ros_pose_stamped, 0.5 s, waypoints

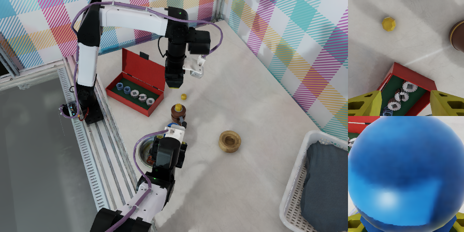R 207 -33 96, 43 74 -51, 81 -57 -15, 50. L 313 164 144, -4 3 -100, -44 -90 -1, 44. Camera 46 -413 865, 23 50 -83, 91 -42 0
right_pose: {position: {x: 0.2074, y: -0.0333, z: 0.0960}, orientation: {x: -0.788, y: -0.366, z: -0.405, w: 0.283}}
right_gripper: {position: 0.0500}
left_pose: {position: {x: 0.3128, y: 0.1638, z: 0.1442}, orientation: {x: -0.974, y: 0.226, z: 0.022, w: 0.009}}
left_gripper: {position: 0.0437}

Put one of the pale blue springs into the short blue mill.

right_pose: {position: {x: 0.2088, y: -0.0320, z: 0.1004}, orientation: {x: -0.786, y: -0.363, z: -0.409, w: 0.287}}
right_gripper: {position: 0.0384}
left_pose: {position: {x: 0.2588, y: 0.1749, z: 0.1994}, orientation: {x: -0.950, y: 0.312, z: -0.005, w: 0.000}}
left_gripper: {position: 0.0445}
